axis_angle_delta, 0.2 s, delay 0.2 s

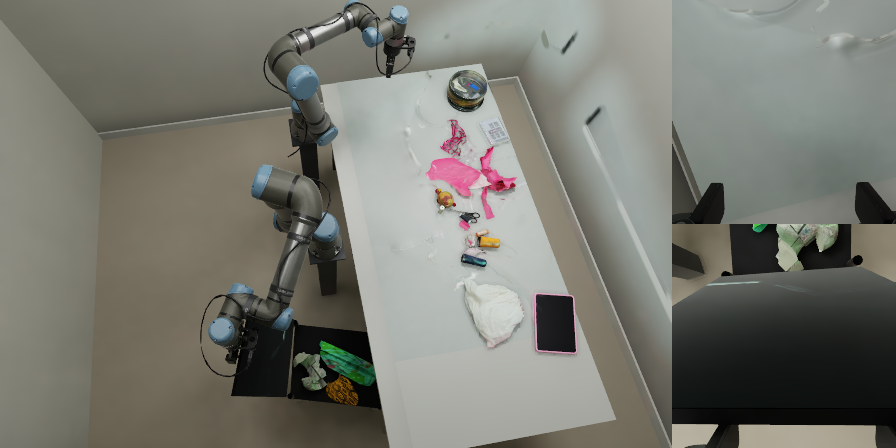R -377 -714 217, -1 0 -100, -28 -96 0, 88. L 406 376 299, -1 0 -100, -28 -96 0, 88. Camera -65 -995 1866, 6 39 -92, 99 -16 0

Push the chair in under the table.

right position: 2.3 -1.2 0.0; rotation: -0.02 -0.12 0.99 1.0
left position: 0.0 0.0 0.0
